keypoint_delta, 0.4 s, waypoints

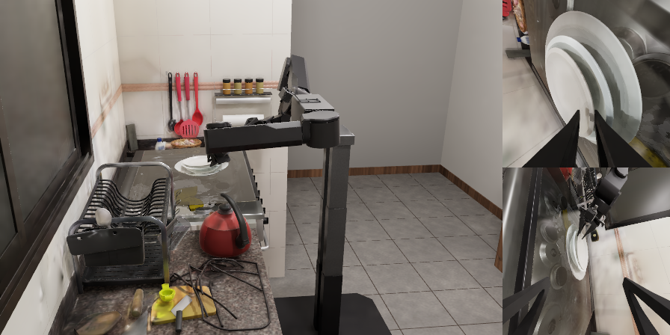R -13 671 2259, -68 17 -71, -30 -95 6, 99. L -177 734 2071, -47 73 50, 50 68 -53, 20. Base. Camera 858, 0 34 94, 100 0 0

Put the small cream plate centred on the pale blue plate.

R500500500502504500499496500 L495472504509511482501510490 B500500500
